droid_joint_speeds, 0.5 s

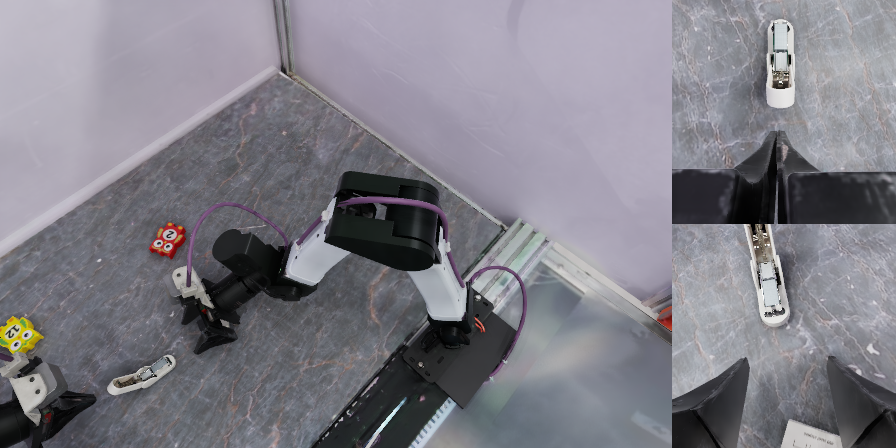R joints 32 114 48 41 -40 -14, 326 31 40, 23 92 -32, 96 -26 -7, 59. L joints 3 113 81 -69 53 104, 341 206 79, -8 -81 -58, -100 10 0, 0. Camera -1 8 805, 34 -36 -87, -72 -70 1

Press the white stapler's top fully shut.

[0.03, 0.12, 0.08, 0.05, -0.02, 0.00, 0.30, 0.00, 0.00, 0.00, 0.00, 0.00, 0.00, 1.00]
